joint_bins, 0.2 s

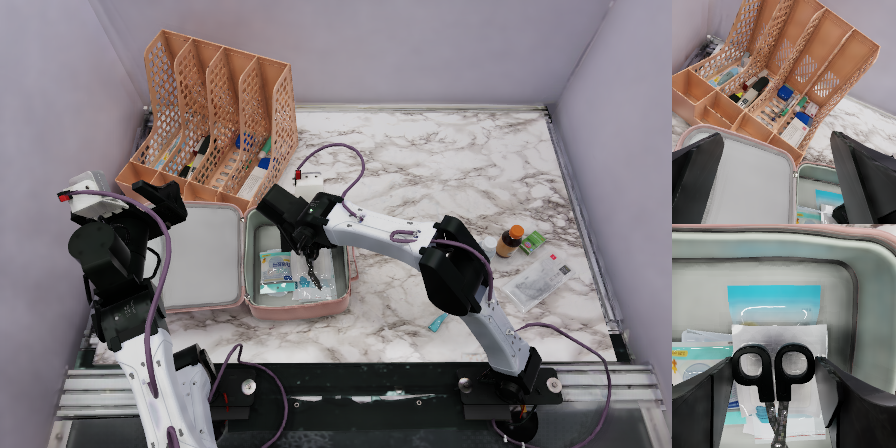R joints 59 130 109 -47 29 48, 309 103 71, 57 3 -82, 8 -100 1, 63. L joints 25 34 39 -8 19 -23, 267 361 310, 99 12 -6, 13 -91 40, 89. Camera -172 50 968, 50 -1 -87, -1 -100 1

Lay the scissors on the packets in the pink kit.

128 129 125 131 128 128 150 128 128 128 128 128 128 255
